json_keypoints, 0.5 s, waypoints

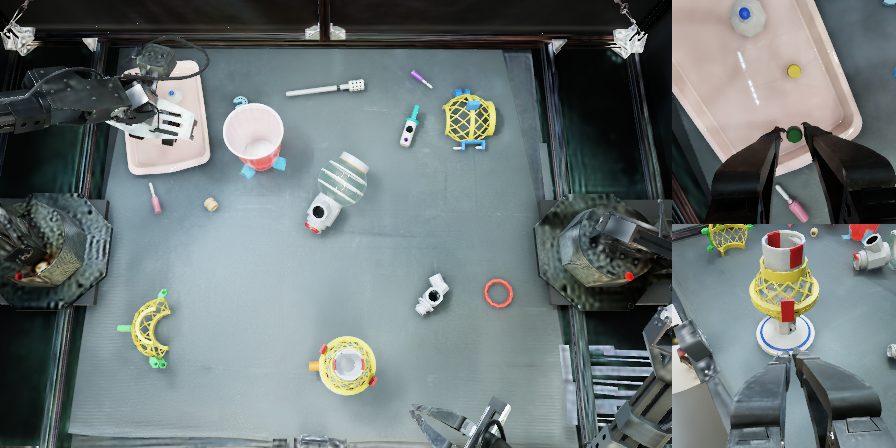R -258 -139 109, 52 78 -34, 83 -56 0, 0. L 203 275 54, 24 -5 -97, -23 -97 0, 12. Camera -207 -15 934, 27 -1 -96, 0 -100 1
{"right": {"points": [-320.4, -232.4, 149.8, -266.0, -133.0, 109.0, -249.4, -144.1, 108.9]}, "left": {"points": [174.4, 281.8, 170.7, 199.8, 260.1, 54.4, 207.0, 290.8, 54.5]}}

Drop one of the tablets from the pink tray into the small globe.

{"right": {"points": [-320.4, -232.4, 149.8, -266.0, -133.0, 109.0, -249.4, -144.1, 109.0]}, "left": {"points": [164.5, 273.0, 177.7, 190.4, 250.3, 61.9, 197.9, 276.3, 61.7]}}
